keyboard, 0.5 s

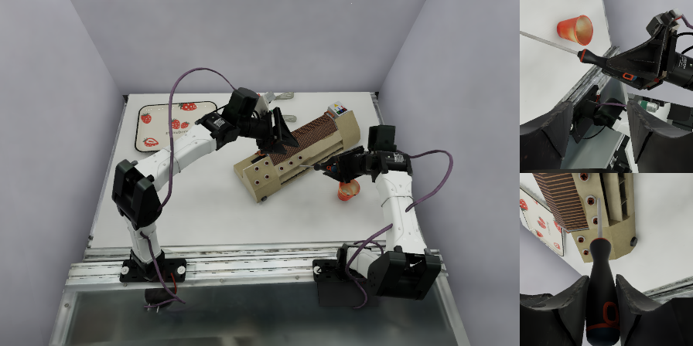R 226 742 453, -34 80 50, 31 60 -74, 26. L 104 682 489, 87 47 18, 49 -85 -16, 50. Camera 958, 2 86 50, 100 -3 0

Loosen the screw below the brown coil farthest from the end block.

R> d14 r2 w15 e5 x26 L> d28 f40 w31 i52 e19 l1
